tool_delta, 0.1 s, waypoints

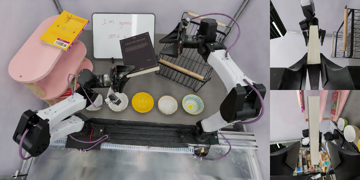R 127 536 506, -95 17 26, 18 98 2, 67. L -9 567 388, 98 -18 0, 18 98 3, 22. Camera 887, 0 89 46, 100 0 0

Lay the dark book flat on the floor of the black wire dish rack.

R500500500500500500499 L499503499499499499478
